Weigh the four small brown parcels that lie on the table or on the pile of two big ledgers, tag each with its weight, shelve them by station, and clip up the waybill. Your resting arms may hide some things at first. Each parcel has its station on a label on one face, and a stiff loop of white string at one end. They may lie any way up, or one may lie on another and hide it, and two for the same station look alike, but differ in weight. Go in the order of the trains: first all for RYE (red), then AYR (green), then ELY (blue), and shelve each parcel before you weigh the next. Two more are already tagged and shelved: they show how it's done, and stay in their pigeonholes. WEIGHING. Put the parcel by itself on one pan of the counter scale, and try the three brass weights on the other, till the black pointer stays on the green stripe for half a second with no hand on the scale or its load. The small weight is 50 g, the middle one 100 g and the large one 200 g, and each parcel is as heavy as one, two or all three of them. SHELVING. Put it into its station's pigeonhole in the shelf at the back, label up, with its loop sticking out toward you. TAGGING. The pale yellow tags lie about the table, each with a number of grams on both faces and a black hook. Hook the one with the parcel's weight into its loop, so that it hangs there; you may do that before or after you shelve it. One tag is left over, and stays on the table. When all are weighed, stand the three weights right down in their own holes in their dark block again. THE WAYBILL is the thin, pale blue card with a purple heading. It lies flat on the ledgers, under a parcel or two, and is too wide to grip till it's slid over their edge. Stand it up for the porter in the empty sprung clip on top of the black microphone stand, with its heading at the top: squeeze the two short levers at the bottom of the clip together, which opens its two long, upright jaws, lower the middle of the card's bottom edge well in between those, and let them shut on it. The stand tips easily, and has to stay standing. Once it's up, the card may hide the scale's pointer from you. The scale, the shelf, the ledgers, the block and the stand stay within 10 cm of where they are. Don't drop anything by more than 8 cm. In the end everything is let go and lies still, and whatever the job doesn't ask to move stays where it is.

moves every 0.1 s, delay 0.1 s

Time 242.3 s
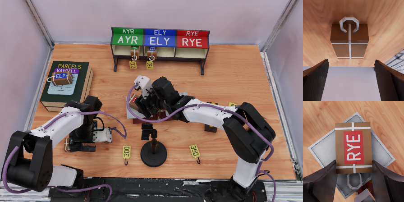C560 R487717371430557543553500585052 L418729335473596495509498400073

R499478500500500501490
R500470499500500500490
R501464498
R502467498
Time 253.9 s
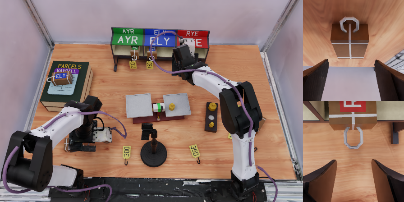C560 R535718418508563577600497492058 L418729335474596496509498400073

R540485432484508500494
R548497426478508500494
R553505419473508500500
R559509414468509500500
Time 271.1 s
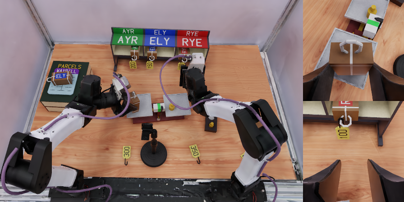C560 R540709406502531595600498498044 L480706368585538537542494409052

L513487500509507491490
L512483501510506491490
L512483500509506492490
L511485499508506492490
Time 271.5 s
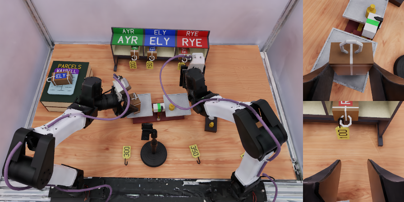C560 R540709406502531595600498498044 L481707368586536536541493409052

L511485499508506493490
L510485500508506493490
L508486503508504495490
L506487505508503496490
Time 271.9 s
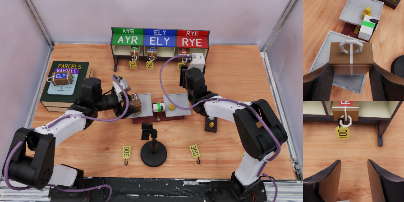C560 R540709406502531595600498498044 L483706367589532534538492408052

L503490506507501497490
L502492505505500498490
L501495504503500499490
L500498502
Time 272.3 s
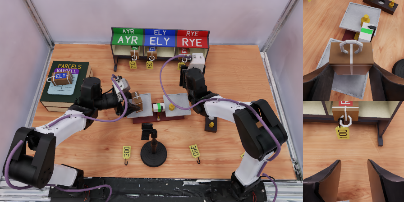C560 R540709406502531595600498498044 L484704368590527533536496407052

hold
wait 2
L500507503501501501490
L500513504502503500490
L499518503501503500490
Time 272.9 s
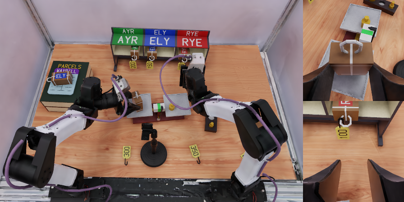C560 R540709406502531595600498498044 L484704369590527533535496406052

L499519500500502501490
L498510499
L498503501
L498501501
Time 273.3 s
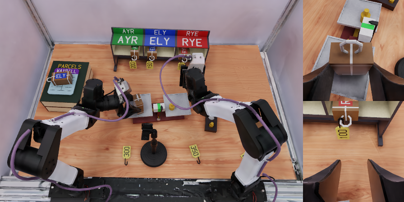C560 R540709406502531595600498498044 L485709369591528531533495406052

L498503500
L497503500501500501523
L497503500501500501523
L497503500500500501519
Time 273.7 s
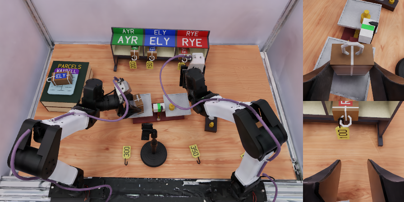C560 R540709406502531595600498498044 L485708369591526531533497405063

L497506499
L497507498497499501500
L498507497496499501500
L498507497496499501500
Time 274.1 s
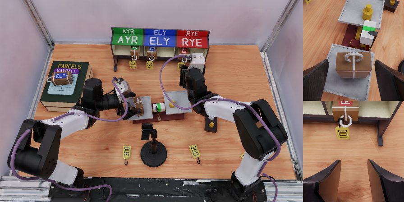C560 R540709406502531595600498498044 L485707369592526531532499405074

L491506491493499502500
L483504485490500503500
L473496484488495505500
L468484484488491506500
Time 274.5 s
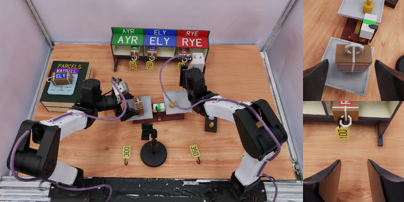C560 R540709406502531595600498498044 L481709368590529531534494406074

L472474489490487508500
L476470497490483509500
L484468505494486508500
L488470508497488506500
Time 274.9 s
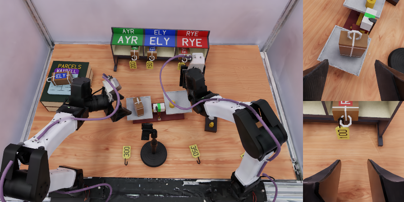C560 R540709406502531595600498498044 L473701365585536538544490411074

L492481506498492504500
L495489504498494502500
L497492503499496501500
L498491504500497500500
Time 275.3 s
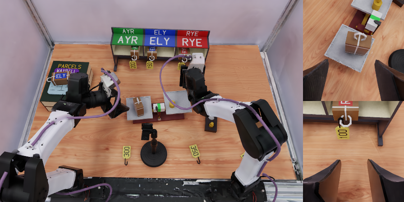C560 R540709406502531595600498498044 L471698366581541542550490414074

L499489505501497500500
L499489505501497500500
L499489505502497500500
L500491503
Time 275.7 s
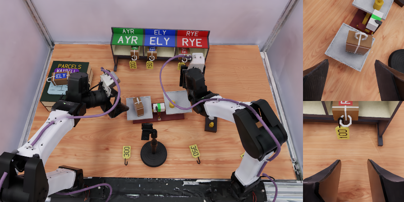C560 R540709406502531595600498498044 L471697366580542543551489415074

L500495501
L501498500
hold
hold
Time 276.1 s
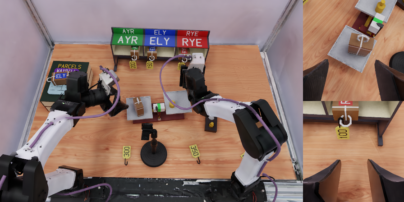C560 R540709406502531595600498498044 L470696367579541545553491416074

hold
R504497494497499500481
R508495487493497501481
R516492476487495501486
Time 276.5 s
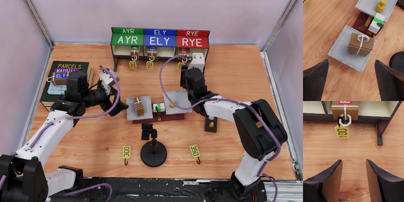C560 R540710406503533594600497498033 L470696367579541545553491416074

R521485467483493503500
R530494445470492502500
R537512425456492499500
R538521422451491500500
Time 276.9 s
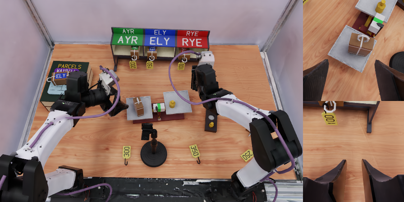C560 R550707398501548588600496501026 L470696367579541545553491416074

R537522424451491501500
R531525441459492503500
R524526457467492503500
R510526475479493503500
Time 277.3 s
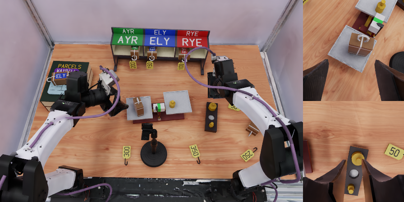C560 R564711382500579562600497503026 L470696367579541545553491416074

R501528489486493502500
R495520493492494502500
R494510496496495502500
R493503497499496502500
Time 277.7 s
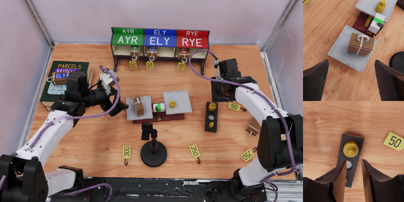C560 R567718379499587550600498505026 L470696367579541545553491416074

R493501497499496502500
R494501497499497502500
R494501497499497502500
R495501497499497502500
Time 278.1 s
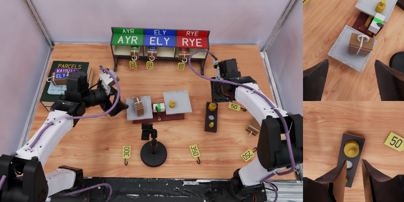C560 R567718379498587549600499506026 L470696367579541545553491416074

R496501497
R498501498
R499501498
R500501498
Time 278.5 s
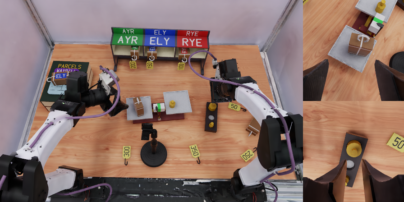C560 R566718378495587549600501509026 L470696367579541545553491416074

R501501498
R501501498
R501501498
R501501498
R501501498
R501501498
R501501498
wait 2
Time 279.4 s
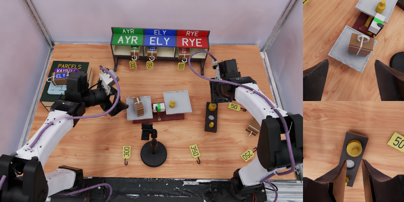C560 R566719378495587548600501509026 L470695367579541545553491416074

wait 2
R499509507502500500500
R499519513504499500500
R499526512503500500500
R499529511501500500500
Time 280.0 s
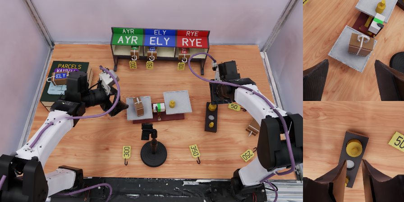C560 R566722377495587548600501509026 L470695367579541545553491416074

R499520510
R499510510
R499503510
R499502510
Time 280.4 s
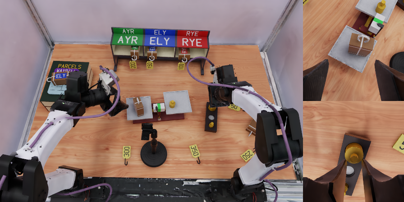C560 R566727378495588547600501509026 L470695367579541545553491416074

R499503508
R499503507
R499503504501500500473
R499501502500500500473
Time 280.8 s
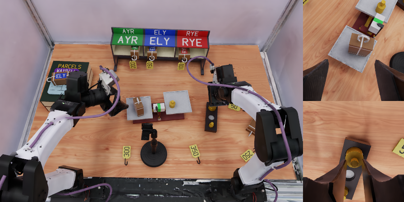C560 R566728380495587549600501509021 L470695367579541545553491416074

R500499501500500500484
R500499501500500500488
R500499501500500500488
R499499501500500500488
R499489504
R499479508502500500490
R499471506501500500490
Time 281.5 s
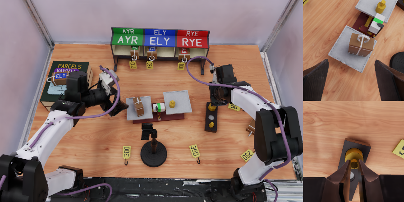C560 R566728380495587548600500509012 L470695367579541545553491416074

R499463505
R499468504
R500475503
R500480501
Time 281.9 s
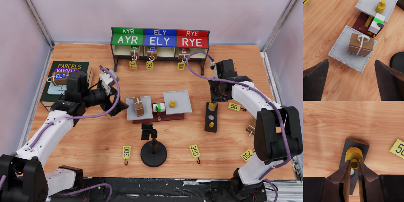C560 R566723381495588547600500509012 L470695367579541545553491416074

R500482501
R496473498500501500490
R492465494498502499490
R481449494498502499490
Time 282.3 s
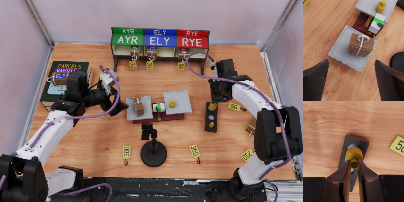C560 R566722380496589544600500509012 L470695367579541545553491416074

R470442493498503498490
R454437495500504499490
R445438498501505499490
R434454502501505500490
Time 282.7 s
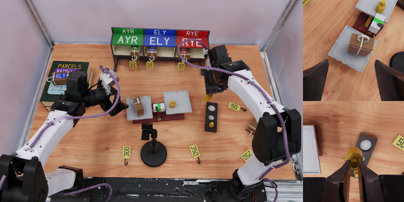C560 R554704382495588547599500512012 L470695367579541545553491416074

R427472505501506500490
R433500505500506500490
R441517505500505500490
R468526501499506499490
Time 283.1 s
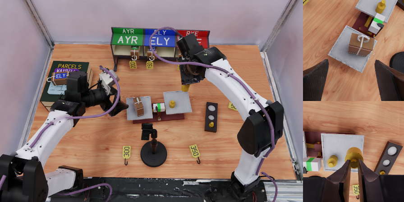C560 R530695384492587549599501514012 L470695367579541545553491416074

R488525501500506498490
R499512504503506499490
R502505504504505500490
R501500504504504500490
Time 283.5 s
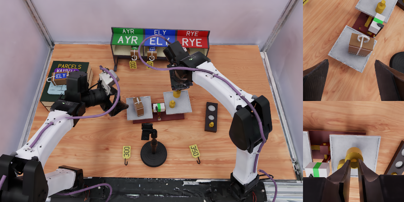C560 R524703383494589546599500513012 L470695367579541545553491416074

R500497504504504501490
R501497503503504500490
R501497503503503500490
R501498502503503500490
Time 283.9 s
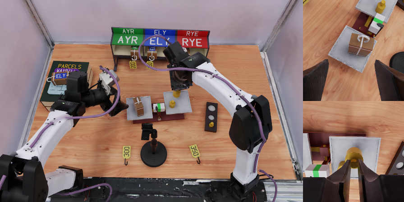C560 R524704384495588547599500512012 L470695367579541545553491416074

R501498501
R500497500
R499495499
R498494499
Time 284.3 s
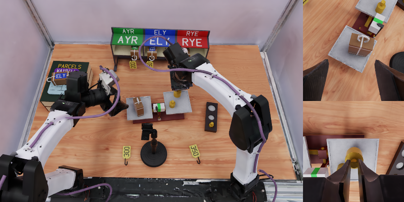C560 R525705384497588548600499509012 L470695367579541545553491416074

R499494499
R500495499
R500496500
R500498500
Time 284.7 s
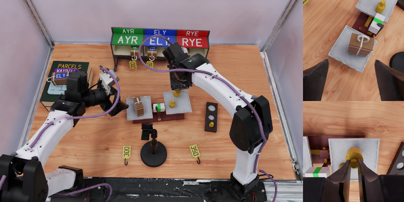C560 R524704384496587549600499509012 L470695367579541545553491416074

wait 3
R500507501
R499514502
R499518501
R500519501499500500490
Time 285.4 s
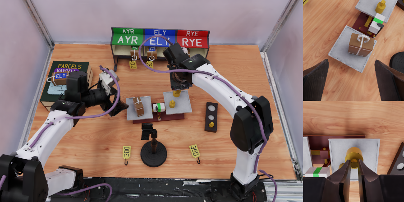C560 R524705384496587549600500509012 L470695367579541545553491416074

R500517500
R500514500499500500490
R499510501
R499505501
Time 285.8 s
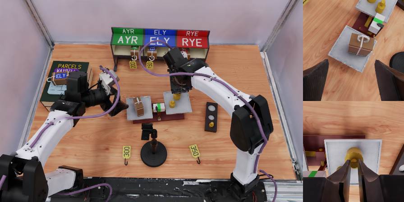C560 R525709384496588548600499509012 L470695367579541545553491416074

R499505501
R499505501
R499505500499500500514
R500505500499500500514
R500505500499500500513
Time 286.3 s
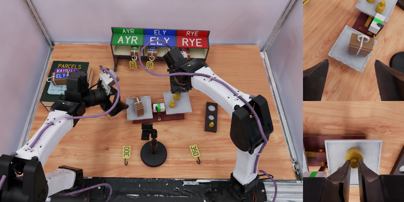C560 R524709384496587549600499509018 L470695367579541545553491416074

R501506499
R501506497
R502506497
R502506497
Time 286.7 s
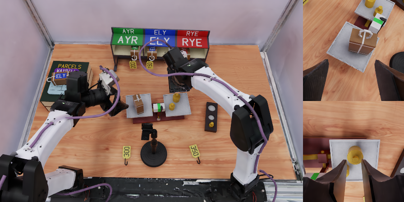C560 R524709385495587550600500509025 L470695367579541545553491416074

R504496491496500498500
R507486486494500497500
R504475489496500498500
R499464497500500501500
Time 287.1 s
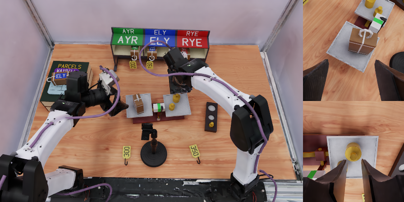C560 R525709383497588547600498509025 L470695367579541545553491416074

R496469501
R498480499
R500490496
R499491496
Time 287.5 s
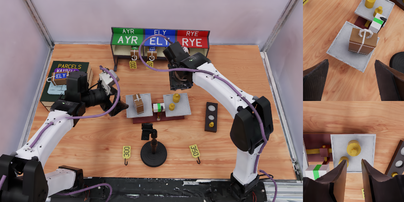C560 R525703383497588548600499509025 L470695367579541545553491416074

R498491498
R498491498
R498491499
R498493499
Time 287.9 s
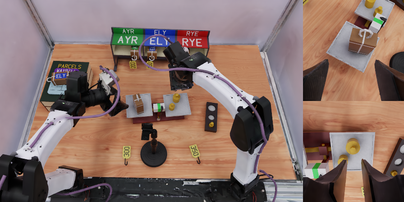C560 R525702383497588547600499509025 L470695367579541545553491416074

R498495499
R498497499
R498498499
R499498500
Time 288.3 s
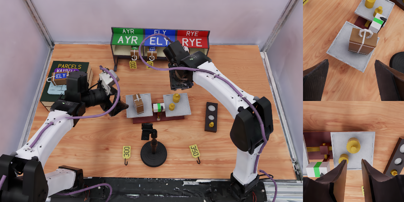C560 R525701383497588547600499509025 L470695367579541545553491416074

R500498500
hold
R500498501
hold
hold
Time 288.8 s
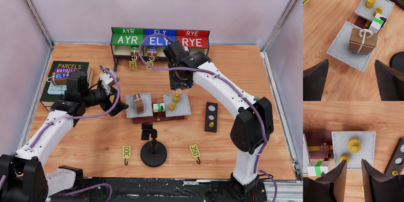C560 R524700382496588547600499509025 L470695367579541545553491416074

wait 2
R498500494
R495500487501501500500
R489499476502501500500
R486500466502501500500
R488513471502501499500
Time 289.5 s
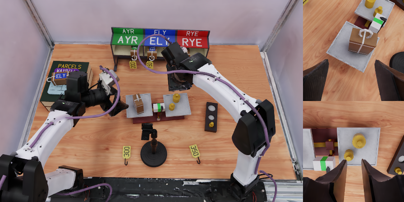C560 R521698378494587549599502510025 L470695367579541545553491416074

R492526480
R500534493500503497500
R505536500499503496500
R505525504500503497500
